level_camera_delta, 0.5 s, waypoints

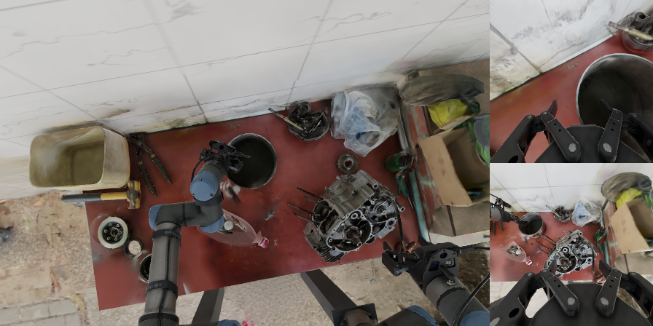R 409 924 -122, -9 88 46, 99 1 17, 88. L -70 1273 148, 16 89 43, 94 0 -34, 87. Camera 1343, 0 100 9, 100 0 0

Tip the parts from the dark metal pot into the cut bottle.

L500465501500500500501
